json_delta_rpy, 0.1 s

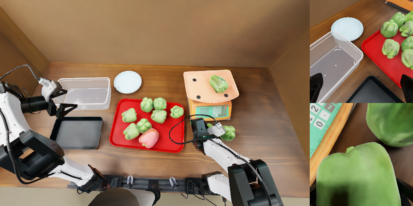R 257 -291 40, 45 -48 -75, -85 -48 -19, 74. L 318 375 272, 54 -60 -59, -73 -69 3, 96. Camera -4 -12 845, 48 2 -88, 3 -100 0

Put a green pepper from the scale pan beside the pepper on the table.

{"right": {"grip": 0.71}}
